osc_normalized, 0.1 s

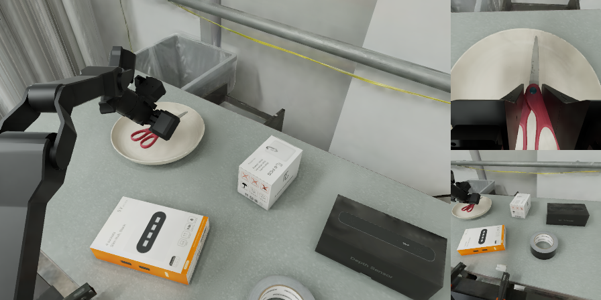R 541 266 59, 58 -3 -81, -6 -100 0, 21. Camera 110 -232 581, 60 40 -70, 56 -83 0

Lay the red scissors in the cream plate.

[-0.004, -0.001, 0.001, 0.000, 0.000, 0.000, 1.00]
